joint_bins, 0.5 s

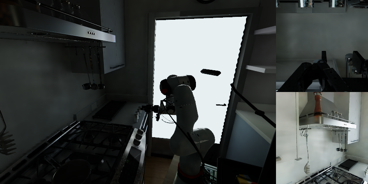R joints -39 25 -23 -121 106 89 -143, 520 -391 163, 95 32 0, -32 95 0, 50. Camera -59 660 694, 49 -82 -30, -86 -51 0

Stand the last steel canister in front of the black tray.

128 128 128 128 128 128 128 145
